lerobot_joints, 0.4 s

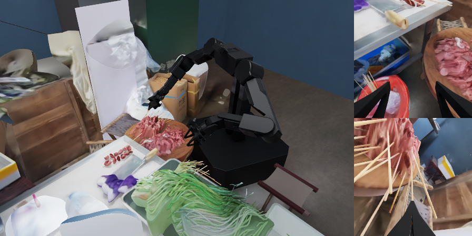R joints -28 51 70 -62 -7 -9 -38, 456 -335 51, 72 64 -25, 57 -35 74, 0. L joints 27 -63 -66 125 62 49 -17, 391 265 190, 80 -15 -58, -19 -98 -1, 67. Camera 843 1303 1116, -29 -77 -56, -94 35 0
{"right_j1.pos": -27.8, "right_j2.pos": 51.3, "right_j3.pos": 69.6, "right_j4.pos": -61.5, "right_j5.pos": -6.7, "right_j6.pos": -8.9, "right_j7.pos": -38.4, "right_grip.pos": 0, "left_j1.pos": 26.8, "left_j2.pos": -63.4, "left_j3.pos": -65.7, "left_j4.pos": 125.2, "left_j5.pos": 62.5, "left_j6.pos": 48.8, "left_j7.pos": -17.3, "left_grip.pos": 67}

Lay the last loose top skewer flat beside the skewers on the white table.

{"right_j1.pos": -25.3, "right_j2.pos": 50.0, "right_j3.pos": 68.1, "right_j4.pos": -61.7, "right_j5.pos": -10.3, "right_j6.pos": -12.9, "right_j7.pos": -38.7, "right_grip.pos": 0, "left_j1.pos": 26.8, "left_j2.pos": -63.4, "left_j3.pos": -65.7, "left_j4.pos": 125.2, "left_j5.pos": 62.5, "left_j6.pos": 48.8, "left_j7.pos": -17.3, "left_grip.pos": 68}
